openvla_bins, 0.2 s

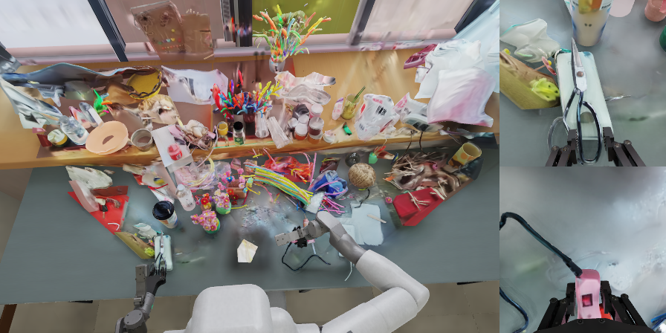R 200 318 1249, -22 40 89, -30 -90 33, 28. L -374 423 1167, -1 -38 92, 100 -8 -3, 29. Camera 1323, 0 -46 -89

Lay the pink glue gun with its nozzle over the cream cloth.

113 122 107 148 94 120 0 148 115 116 145 149 144 120
